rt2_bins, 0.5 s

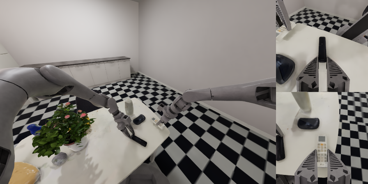R 498 -167 51, 25 23 -94, 67 -75 0, 45. L 398 76 20, -26 -47 -85, -88 48 0, 34. Base. Camera 49 24 678, 84 0 -54, 0 -100 0

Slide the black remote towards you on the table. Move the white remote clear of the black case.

0 131 129 123 129 126 128 181 128 128 128 128 128 128 204 128 128 128
